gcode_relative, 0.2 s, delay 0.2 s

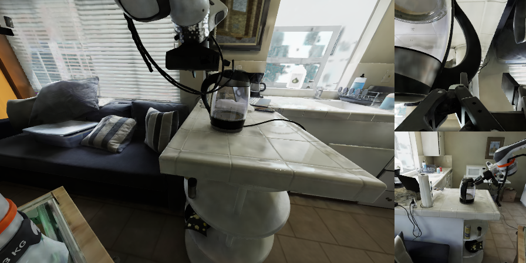R 558 -26 223, 74 33 -58, -41 91 0, 46. Camera 116 -319 228, 75 51 -43, 57 -82 3

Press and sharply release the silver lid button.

G91 G1 X7.2 Y-28.4 Z21.9 A-1.8 B4.8 C-5.7 S45.7
